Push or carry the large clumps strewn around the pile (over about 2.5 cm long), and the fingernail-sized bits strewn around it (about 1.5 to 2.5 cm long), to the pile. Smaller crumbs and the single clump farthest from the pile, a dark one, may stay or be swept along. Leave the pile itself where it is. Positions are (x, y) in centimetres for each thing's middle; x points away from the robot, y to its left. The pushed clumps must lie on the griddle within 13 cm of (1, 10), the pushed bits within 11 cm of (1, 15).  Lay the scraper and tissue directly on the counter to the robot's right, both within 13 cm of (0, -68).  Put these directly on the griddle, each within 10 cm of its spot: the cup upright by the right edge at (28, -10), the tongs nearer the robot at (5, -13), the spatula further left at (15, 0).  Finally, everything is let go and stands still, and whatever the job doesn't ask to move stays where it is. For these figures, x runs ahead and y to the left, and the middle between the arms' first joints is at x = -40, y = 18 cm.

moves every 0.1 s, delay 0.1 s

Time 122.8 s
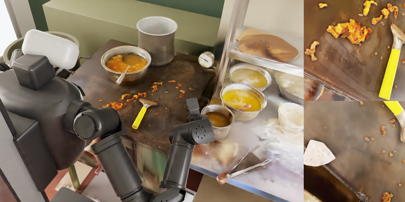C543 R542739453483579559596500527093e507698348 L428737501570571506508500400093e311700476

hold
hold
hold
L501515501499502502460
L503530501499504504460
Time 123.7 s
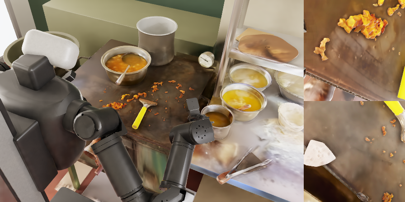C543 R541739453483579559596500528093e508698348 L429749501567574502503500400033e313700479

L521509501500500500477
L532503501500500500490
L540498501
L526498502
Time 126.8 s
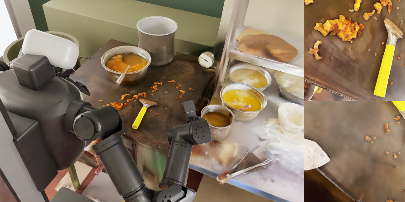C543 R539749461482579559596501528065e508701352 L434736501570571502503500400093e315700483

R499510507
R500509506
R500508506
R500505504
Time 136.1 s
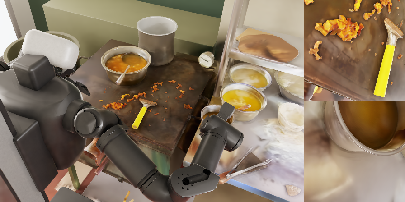C543 R572745447528586543580505440056e523675350 L434736501570571502503500400093e315700483

R458508499496493505500e499494496
R485503498498497502500e500497499
hold
hold
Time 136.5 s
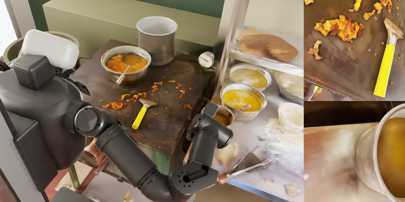C543 R562748446521589541583506445056e523673349 L434736501570571502503500400093e315700483

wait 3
R499496504500499498500e502497501
R495486515500498495500e507487505
R485475531500495492500e515476512
R468471543500492492500e521468522
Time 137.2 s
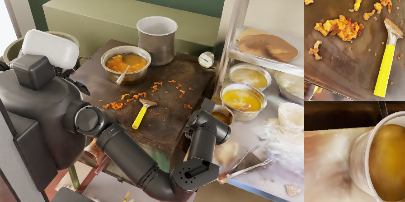C543 R560742453526587542585500448056e526668352 L434736501570571502503500400093e315700483

R446475548499489493500e523466532
R422486545497488496500e524470542
R402497536495488501500e522479551
R392507519493488505500e518490554
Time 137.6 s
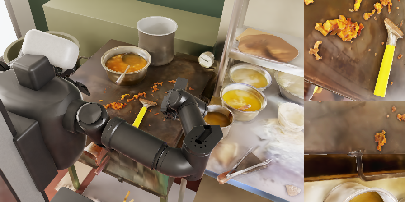C543 R531734472524587543592494460056e535657367 L434736501570571502503500400093e315700483

R394511502491489507500e513499552
R406511488490491507500e508506546
R427508483492494506500e504509536
R456505486495497504500e501507520
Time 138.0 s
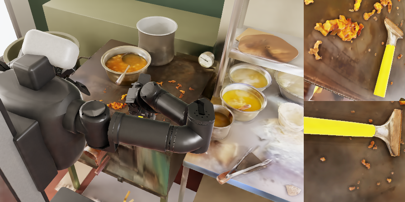C543 R493737471511593535596499472056e539657384 L434736501570571502503500400093e315700483

R483502494498499502500e500503508
R498500499
hold
hold
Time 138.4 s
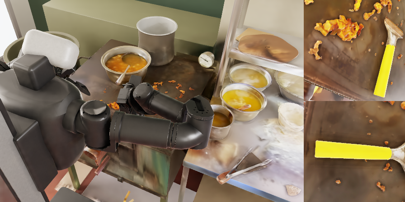C543 R488738469509594533596500473056e540658389 L434736501570571502503500400093e315700483

hold
R501506502500501500490
R500511504500501500490
R499515504499502500493
R499516503
R499515502
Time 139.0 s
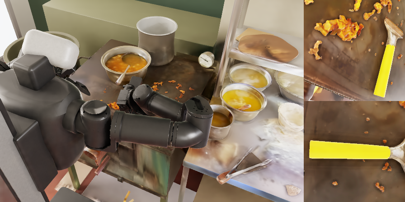C543 R489742472510594534596500471047e540659391 L434736501570571502503500400093e315700483

R499510501499501500500
R499509502
R500510502500501500500
R500511501499502500500
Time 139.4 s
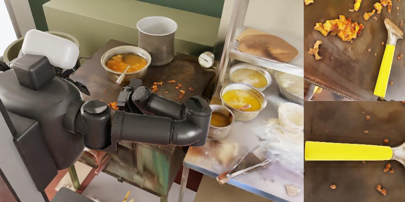C543 R488746473511594534595500470047e539661394 L434736501570571502503500400093e315700483

R499511501
R500509501
R500508501
R499508501500501500500
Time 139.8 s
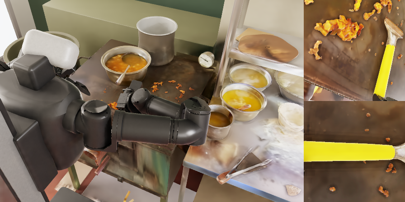C543 R488749474511594533595500469047e539662395 L434736501570571502503500400093e315700483

R499507500
R500507499
R500506501
R500505501500501500500
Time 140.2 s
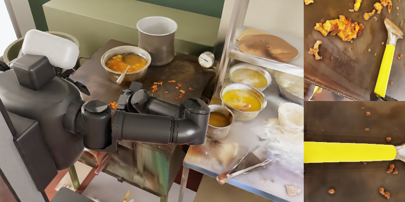C543 R488751475511594533595500468047e539663396 L434736501570571502503500400093e315700483

R499504500500501500460
R499503498499500500460
R500502498499500500463
R500501499499500500472
